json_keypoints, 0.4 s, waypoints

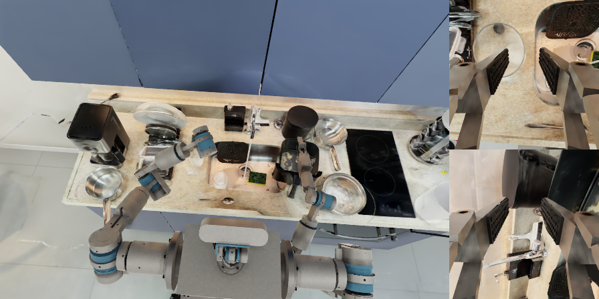R 605 -302 359, 92 -2 -40, -40 -9 -91, 41. L 542 168 334, 30 8 -95, 3 -100 -8, 39. Camera -93 15 1504, 48 3 -88, 8 -100 1
{"right": {"points": [495.4, -299.7, 407.5, 617.4, -299.5, 387.0, 592.9, -305.1, 331.6]}, "left": {"points": [505.9, 157.9, 448.5, 542.7, 138.2, 332.2, 541.2, 196.8, 336.7]}}

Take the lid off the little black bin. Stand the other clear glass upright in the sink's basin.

{"right": {"points": [565.2, -311.6, 351.6, 688.1, -327.3, 349.4, 671.6, -324.8, 289.4]}, "left": {"points": [506.0, 157.8, 448.5, 542.7, 137.7, 332.2, 541.3, 197.1, 336.7]}}
